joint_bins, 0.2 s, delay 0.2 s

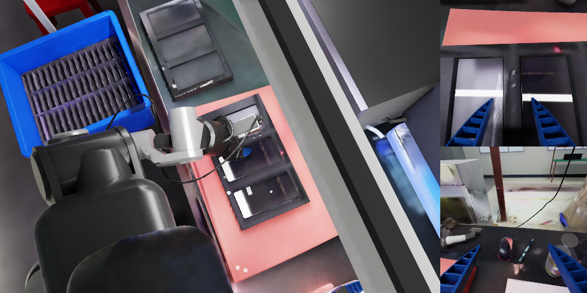R joints 14 -20 6 -133 -8 36 -80, 437 -213 245, 95 15 -29, 15 -99 -1, 102. L joints 18 24 -3 -132 -168 -70 -104, 318 286 86, 57 2 -82, 3 -100 0, 57. Camera 137 -8 1158, 10 27 -96, 94 -35 0

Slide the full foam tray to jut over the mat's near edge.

128 128 128 128 128 128 128 255 128 128 129 126 129 127 128 0
